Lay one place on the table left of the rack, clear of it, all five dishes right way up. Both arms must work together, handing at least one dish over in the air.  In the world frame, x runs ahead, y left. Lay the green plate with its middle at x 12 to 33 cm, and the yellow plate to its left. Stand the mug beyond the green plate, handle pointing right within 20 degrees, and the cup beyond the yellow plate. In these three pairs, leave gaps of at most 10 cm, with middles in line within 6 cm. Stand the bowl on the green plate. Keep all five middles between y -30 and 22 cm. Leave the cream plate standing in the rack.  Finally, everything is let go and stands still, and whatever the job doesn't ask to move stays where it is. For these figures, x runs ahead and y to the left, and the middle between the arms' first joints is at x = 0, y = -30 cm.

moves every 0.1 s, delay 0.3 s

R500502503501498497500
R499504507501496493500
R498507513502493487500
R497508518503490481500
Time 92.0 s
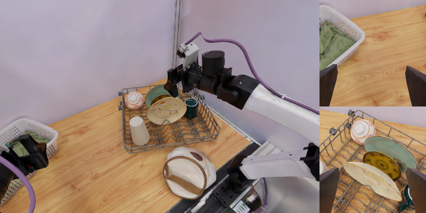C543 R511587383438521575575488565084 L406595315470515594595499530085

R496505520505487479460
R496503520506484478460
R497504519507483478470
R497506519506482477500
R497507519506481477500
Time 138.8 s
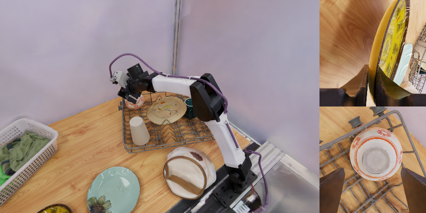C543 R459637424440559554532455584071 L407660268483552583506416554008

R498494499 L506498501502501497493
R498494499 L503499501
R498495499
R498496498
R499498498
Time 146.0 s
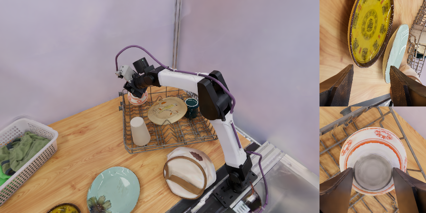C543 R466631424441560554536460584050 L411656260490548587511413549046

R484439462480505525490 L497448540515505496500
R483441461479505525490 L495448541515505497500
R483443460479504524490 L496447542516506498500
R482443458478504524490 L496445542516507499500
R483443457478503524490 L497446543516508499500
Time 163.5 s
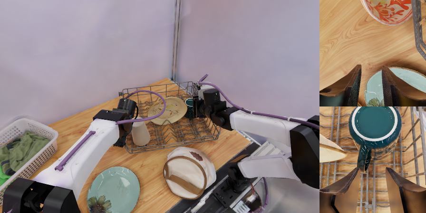C543 R544639396484546587598499519032 L449637349462578550589546498026

L491496530506503506500
L491496526506502506500
L492495524506502505500
L492496525506502505500
L492497524505501504500
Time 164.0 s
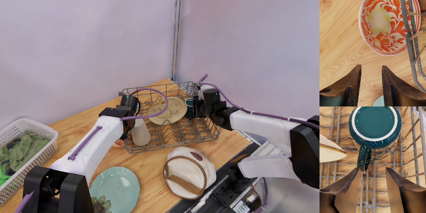C543 R544639396484546587598499519032 L449638359461573556586551493026

L492497524505501504500
L492498523505501504500
L492498520505501504500
L493498518505500504500
L492497516505500503500
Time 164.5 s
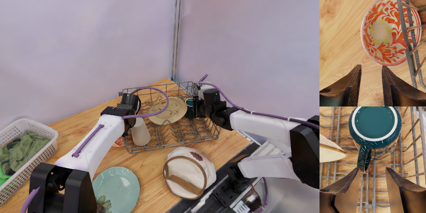C543 R544639396484546587598499519032 L449638364461571559584553492026

L492496515505499503500
L493496513504499503500
L493497512504499502500
L493497512504499502500
L493498510503499502500
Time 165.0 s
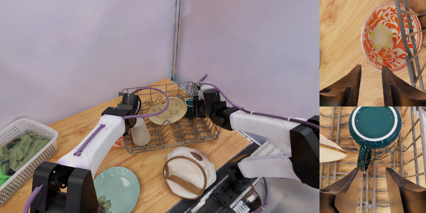C543 R544639396484546587598499519032 L449639365461570560584554491026

L495498507
L498498504
L500498501
hold
hold
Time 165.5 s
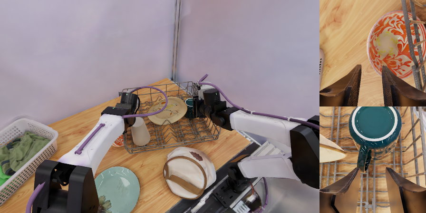C543 R544639396484546587598499519032 L447638368459567562583556493026

hold
L499502500
L498504501500500501500
L497505502
L495508502
L494511502499499501500
L493512501
L493514500498499502500
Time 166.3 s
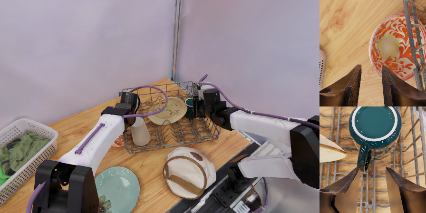C543 R544639396484546587598499519032 L446638369459566563582557494026

L493514500
L494512500
L493514499
L492517499498499502500
L493519498497499502500
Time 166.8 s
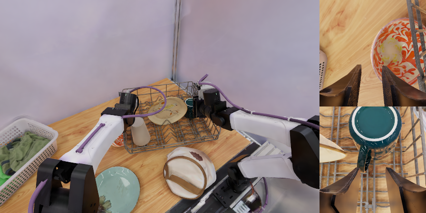C543 R544639396484546587598499519032 L445639371458565563582558495026

L493521497497499502500
L493521497497500501500
L493519497497500501500
L493518498497500501500
L493518498497500500500
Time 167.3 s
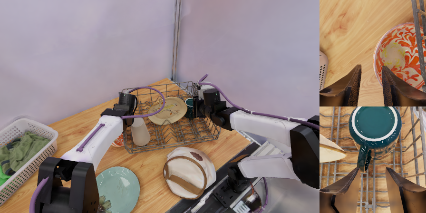C543 R544639396484546587598499519032 L443640372457563564581559497026

L495519497497500500500
L494520497496500500500
L494521497496500500500
L495520497496500500500
L495519498497500500500
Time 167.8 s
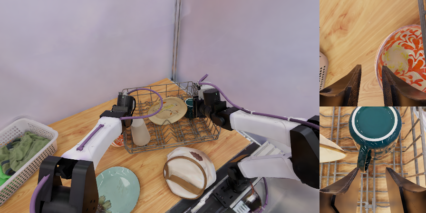C543 R544639396484546587598499519032 L441642373456563564580559497026

L495518498
L496517498
L495520498497501499500
L495521497496501499500
L495521497496501499500
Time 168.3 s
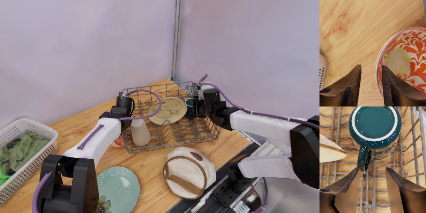C543 R544639396484546587598499519032 L439645374455563564580560498026

L498520496496501499500
L500517496496502499500
L501516495496502499500
L501515495496502499500
L501515495496502498500
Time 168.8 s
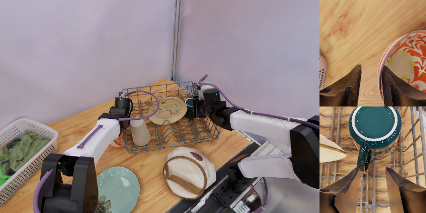C543 R544639396484546587598499519032 L437646375454562563580560499026

L501515495496501498500
L501514495497501498500
L502510497
L502506498
hold
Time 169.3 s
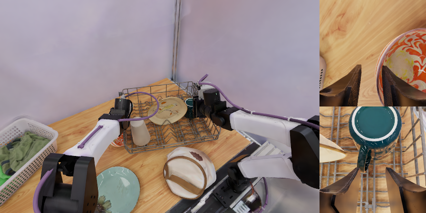C543 R544639396484546587598499519032 L437648374455563563580560497026

L501498501
L500497501
L500497501
L500497501
L500497501
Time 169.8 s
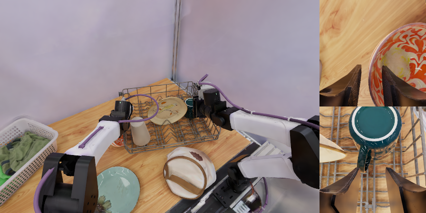C543 R544639396484546587598499519032 L437651374456565562580559495026

L500497501
L500497501
L500498501
L500497501
L500498501
L500498501
L500498501
L500498500
L500498500
L500498500
L500496500500500500494
L499493500500500500494
L499493500500500500475
L499493500500500500478
L499494500500500500488
L502495499500501500495
L502495500500501500495
L502495500500501500495
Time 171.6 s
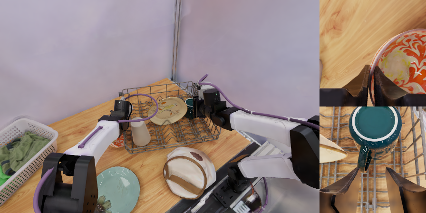C543 R544639396484546587598499519032 L437650374456565562580559496006

L501495500
L501495501
L501495501
L501495501
L501495502
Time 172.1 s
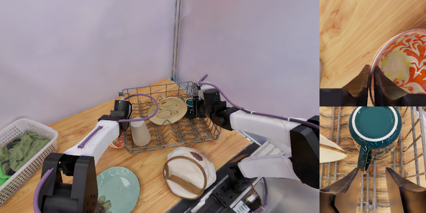C543 R544639396484546587598499519032 L437650373456566561581559495006

L501495502
L501495501
L501496501
L500497501
L500497501
L500497500
L500497501
L500497501
L499497501
L500497501
L499497501
L500497501
L500497501
L500497501
L500497500
L499497500
L500498501
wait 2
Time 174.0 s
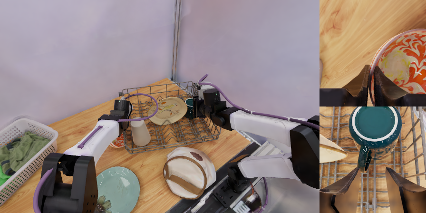C543 R544639396484546587598499519032 L437650373456566561581559495006

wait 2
L496499499
L492497498
L485491494
L478485490
L471481480499499497495
L468482470498500494495
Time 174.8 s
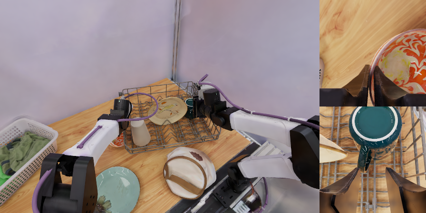C543 R544639396484546587598499519032 L437649374456565562580559495006

L475490471497500494495
L484498465495502488495
L492506460493503483495
L497516457491504482495
L500517451490504478495
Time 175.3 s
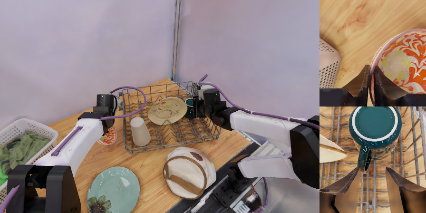C543 R544639396484546587598499519032 L427636368457563565582557499006

L504517450491503474495
L508520458492502477495
L512521455492502474495
L517523453492503472495
L518526460491503475495
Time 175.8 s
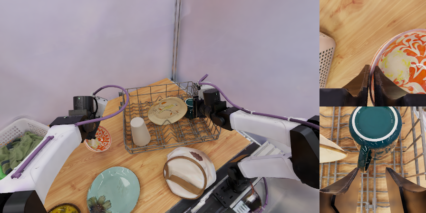C543 R544639396484546587598499519032 L423632354472571565591541494006

L521524457491502473495
L527523458492502471495
L526526462491502474495
L528526458491502473495
L532526459491502471495
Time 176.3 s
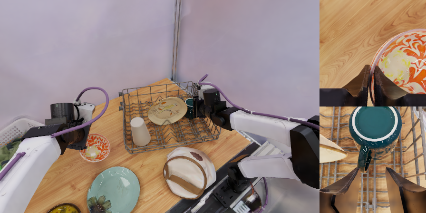C543 R544639396484546587598499519032 L425632342490576564598520492006

L530528462491502473495
L531530463491502475495
L530531467492502477495
L530534467492502478495
L527530472494501480495
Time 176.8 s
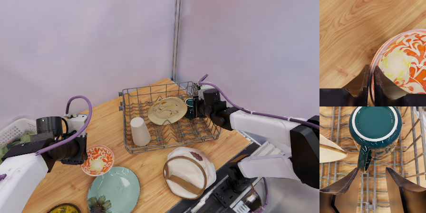C543 R544639396484546587598499519032 L431635330508578562599498489006

L523524479495500482495
L520522484496500485495
L517522488496500487495
L515523489496500488495
L514523489495500489495
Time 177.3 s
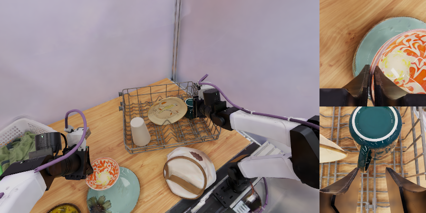C543 R544639396484546587598499519032 L436641321519579559598485488006

L513522489495500490495
L513521489495500490495
L514521488495500490495
L513519489495500490495
L513517490495500490495
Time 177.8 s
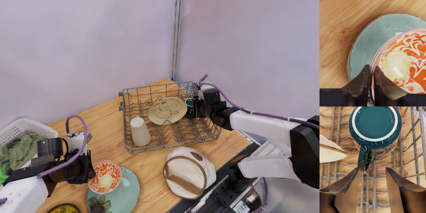C543 R544639396484546587598499519032 L438644319521577560598482488006

L513515491495500490495
L513514491494500490495
L513515490494500490495
L513515490494500490495
L512515490494500491495
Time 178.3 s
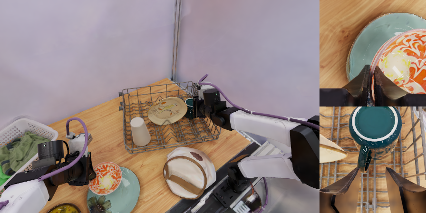C543 R544639396484546587598499519032 L438646319521577560598482488006

L508511493495501493495
L505508496496501496495
L502507497497500498495
L501505498
L500503498
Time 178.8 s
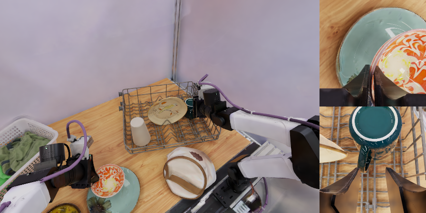C543 R544639396484546587598499519032 L441648317527577558596475488006

L500502498
L500502498
L500501498
L500501498
hold
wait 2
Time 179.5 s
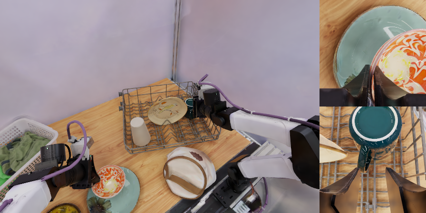C543 R544639396484546587598499519032 L442649317528577557596474489006

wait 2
R499502500 L499501500
R498505499501501500500 L500503500
R498507499 L500503499
R498510499 L500503500
R497510499 L499502501
R496510500 L499502502
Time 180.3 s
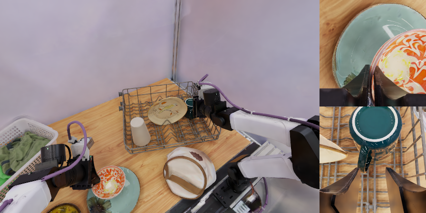C543 R544640396484546588598499519032 L442650316528578556596473489006

R496511500 L499502502
R496512500 L499502503
R496511500 L499500505
R496511500 L499500506
R496512500 L499500506503500501495
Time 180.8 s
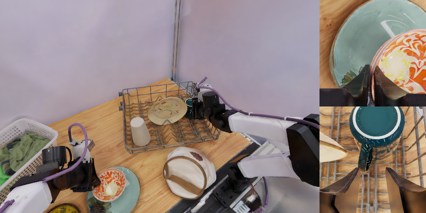C543 R543642396484545588598499519032 L442651314529579555596472490006

R497511500 L499501506503500501495
R496512500 L499501506
R496511501 L499501506503500501495
R496510501 L499501506503500501495
R496511501 L499501506503500501495
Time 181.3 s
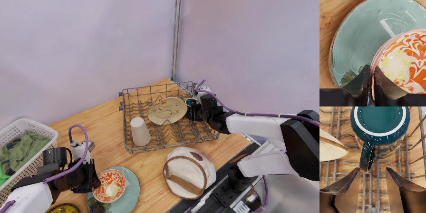C543 R542645396484545588598498519032 L442652314529579554596472490006

R497511501 L500501506
R497511501 L500501506
R497512501 L500501506
R497511501 L499501506
R497510501 L499501506
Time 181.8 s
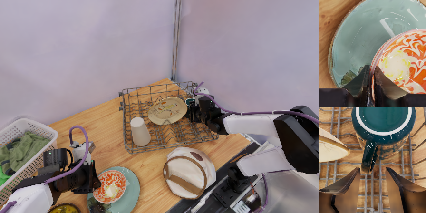C543 R541648397484545588598498519032 L442653314529579554596472490006

R498510502 L499501506
R498511503 L499502506
R499511503 L499501506
R501510504 L499502506
R502508505 L500501506
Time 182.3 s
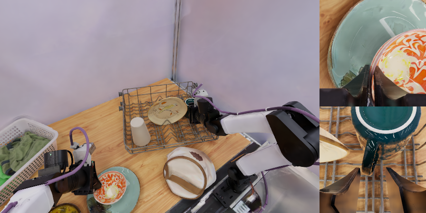C543 R541651398484545588598498519032 L442654313529579554596472490006

R502507505 L500501506
R503507506 L499501506
R504506506 L500501506
R504505506 L500501506
R505505507 L500501506
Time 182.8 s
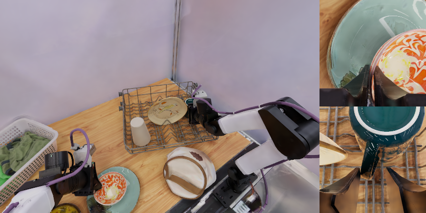C543 R540653399484545588598499518032 L443655313529579554596472490006

R505504508 L500501506
R503503508 L500501506
R501502506 L500503506
R500500505 L500505506
R499499504 L500506507
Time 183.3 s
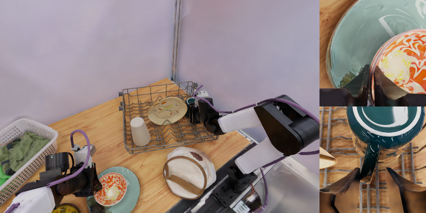C543 R543654401485545588599500517032 L443656313529579555596472490006

R499499504 L499506507
R499499504 L499506508
R499499504 L499505508503500501495
R499497504 L499508506
R499496503 L499510505
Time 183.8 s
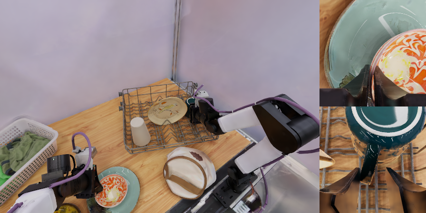C543 R543655402485546588598500518032 L443659312529579554596472490006

R500500500500500500500 L500500500500500500495
R500500500 L500500500
hold
hold
hold
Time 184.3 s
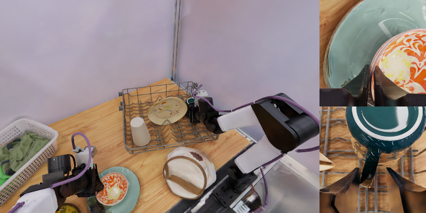C543 R543655403485546588598499518032 L443659314530577556595471490006

R500502499
hold
R500501499500500500468 L499500499500500501525
R500502499500500500468 L499500499500500500525
R501501499500500500481 L499500500500500500522
R501501499500500500487 L499499502
R501501499500500500486 L499499503
R501501499500500500486 L499498503
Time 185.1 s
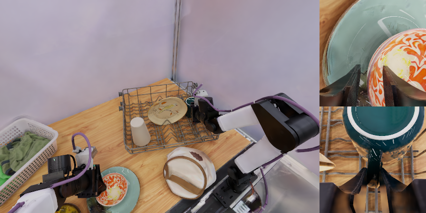C543 R542655403484546588598499518014 L443659313530578555595471490029

L499499503
L499498503
L499498503
L499499503
L499499503
L499498503
L500499503
L500499502
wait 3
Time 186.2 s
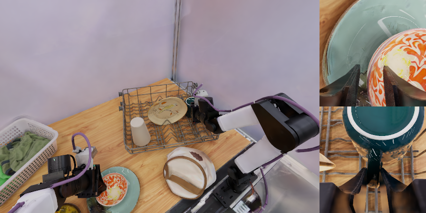C543 R542655403484545588598499518014 L443659313530578556595471490030

hold
R500496499 L499496500
R500490498 L499492501
R500480497 L497485501
R499470497 L497480499
R497454499 L497475496
R494439503503500502490 L497472493
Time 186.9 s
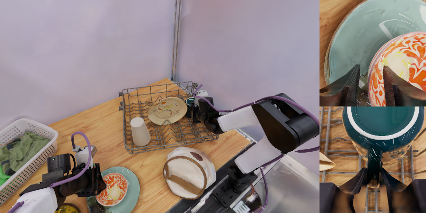C543 R543655402484546587598499518014 L443658315529577557595471489030

R492422506505500504490 L496467492
R491411509507500507490 L496465491499501500500
R491428508506500506490 L498475489499501500517
R489428506503499510490 L498471492502502500517
R487427504499497514490 L497465495506503500512
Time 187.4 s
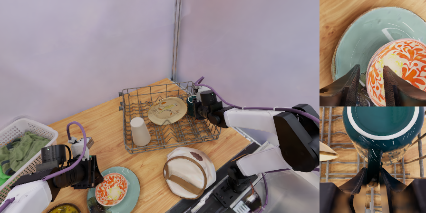C543 R544644399486552584598497518014 L442649317529576558595472490030

R482423503497496518490 L494462501510504500500
R477419504499496521490 L495463504513505501500
R473429501498495522490 L497471503512506500500
R469442495494493522490 L498475505513506501500
R467448492492493523490 L496474510516506501500
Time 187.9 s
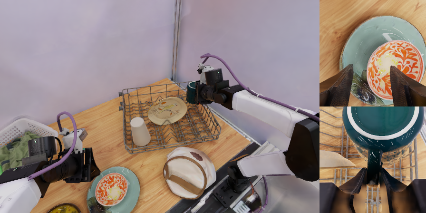C543 R542622401480552583598506519014 L439638319528573563596475487046

R470452493494494521490 L496474510516506502500
R466448491495494523490 L495473512518506502500
R464446490495493525490 L495474512519506502500
R467450492497494523490 L496478510516506502500
R463449489498493524490 L497479509517506502500
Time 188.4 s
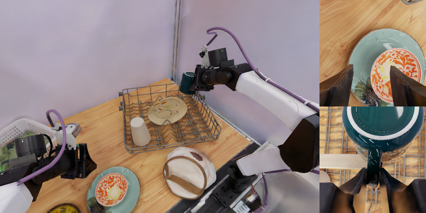C543 R534608399466556575594527522014 L438631322530564570595478480046

R459448486497493526490 L497481509517507502500
R464452488498493523490 L498485506515506502500
R458449485498492524490 L497483507516506503500
R455448481497491526490 L497482507517506503500
R458451483498492523490 L498484506515506503500
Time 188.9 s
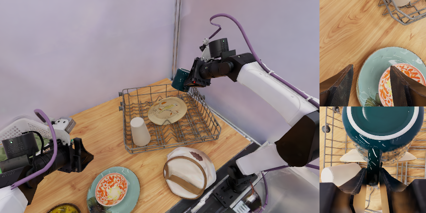C543 R526599396452556568585548520014 L435624327532552579595484472046

R455451480497491524490 L496482506516506503500
R454451478497491525490 L497481507517506503500
R458453480498492524490 L497485505515506503500
R454453478498491526490 L497484505515506503500
R451454479498491527490 L496483506516507504500
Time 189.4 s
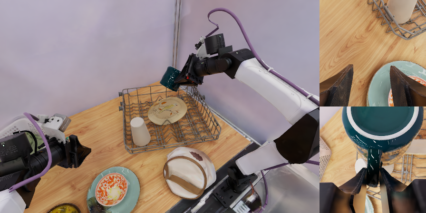C543 R515594390439553559574565518014 L433619331535539585594491466046

R456457482499491525490 L496486505514506503500
R454464479497490525490 L496488505514506503500
R453469478495490526490 L496489506515506503500
R456472481496491524490 L496494505512505502500
R453472477495489524490 L495493505512505502500
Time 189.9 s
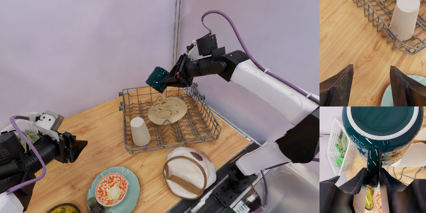C543 R502589383426546549559580514014 L431611334538525589592501461046

R452469477495489525490 L495490505513506502500
R456467479497489525490 L496491504512505502500
R455468475496488525490 L495491504512505502500
R454467474495488526490 L496491503512505502500
R457466475496489525490 L495492502511505501500
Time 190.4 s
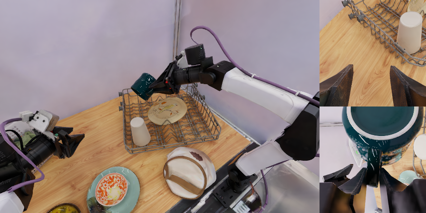C543 R489592376416540538545589506014 L429606338542511590589513457046

R456466472495487525490 L495491502511505501500
R456467471494487525490 L495490502511505502500
R460465474495488524490 L496491502510504501500
R459468471493487525490 L495489502511504502500
R460469470493486526490 L494487502512504502500
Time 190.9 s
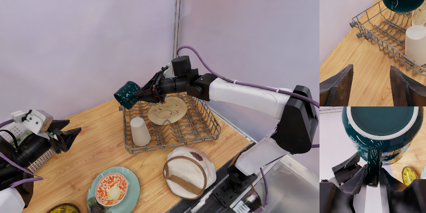C543 R475596369408531526531595496014 L428601341547499588586524455046

R465468472494487525490 L493488501511504502500
R469469473495487524490 L493487501511504503500
R476467476496488524490 L494485501510503503500
R480466478498489524490 L494483501510502503500
R483466479499489522490 L494484500508502502500
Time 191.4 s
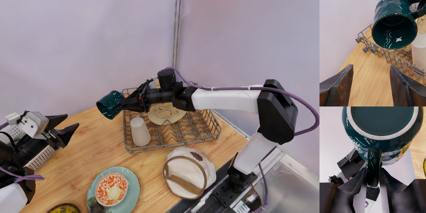C543 R461601362403521513519597484014 L426597343552489584582534454046

R486466480500490520490 L494488500506501501500
R490463481501491518490 L494492500504500500500
R493464482502492518490 L494494500
R494466482502493517490 L494495500502500499500
R493470483502493516490 L493496500502500499500
